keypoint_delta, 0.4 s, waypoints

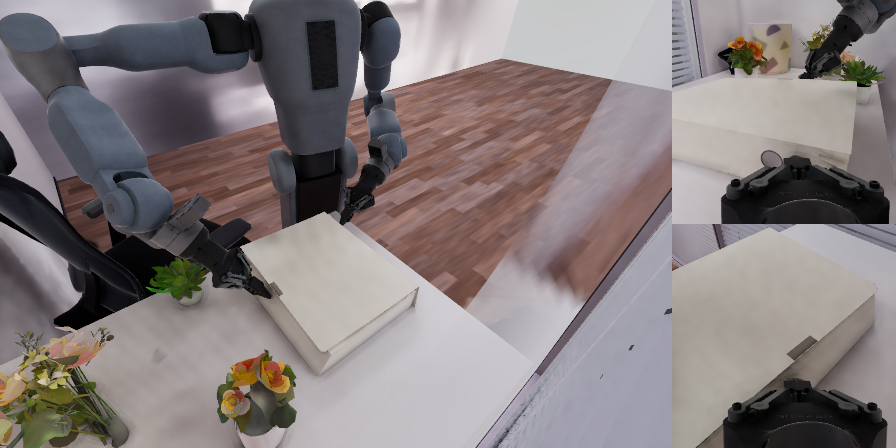R -142 548 442, 67 73 -8, -13 0 -99, 0. L 11 537 660, -50 33 -80, -85 -1 53, 0. Camera 592, 0 63 78, 100 0 0

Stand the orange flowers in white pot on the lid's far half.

R466492450521489520490489428 L532463542461498522536497475
